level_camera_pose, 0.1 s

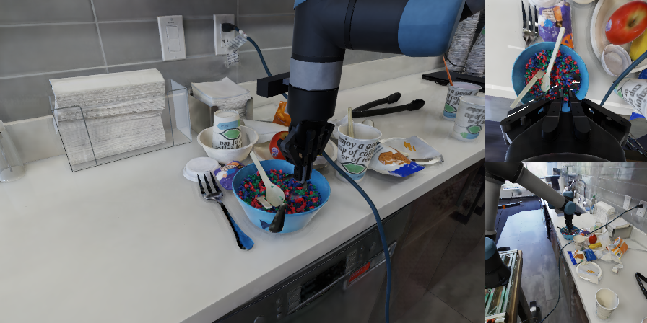R 109 271 442, 0 100 0, 74 0 67, 9. Camera 361, 0 50 87, 100 0 0
R527568361500600500574500567009

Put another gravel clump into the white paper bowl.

R527564361500600500574500567000
